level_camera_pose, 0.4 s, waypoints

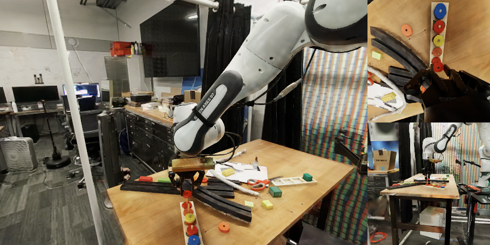R 5 431 606, 1 100 0, -99 1 -12, 36. Camera 508, 0 24 97, 100 2 0
R501608402501600500401501488036

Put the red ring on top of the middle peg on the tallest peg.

R501609402501600500401501488000
